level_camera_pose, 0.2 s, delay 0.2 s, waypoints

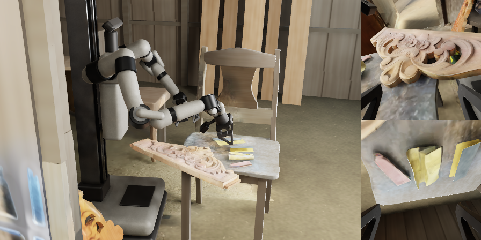R 226 699 1699, 44 88 17, 10 -24 96, 89. L 22 721 1936, -7 28 -96, -94 29 15, 89. Camera 827, 0 34 94, 100 0 0
R556675675544588517510476596089 L506680734493528404406529515089

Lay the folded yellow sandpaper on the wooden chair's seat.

R556681680539592509505488599089 L506679733493527404406530516089
